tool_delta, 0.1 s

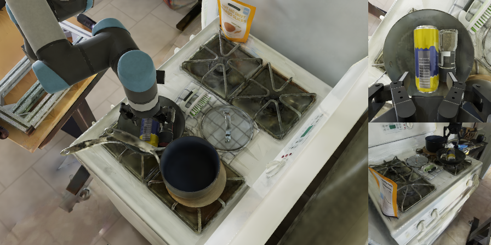R -103 857 440, -1 100 8, 100 2 -8, 61. Camera 1009, 0 89 45, 100 0 0

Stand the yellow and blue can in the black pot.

R499491544498504500501
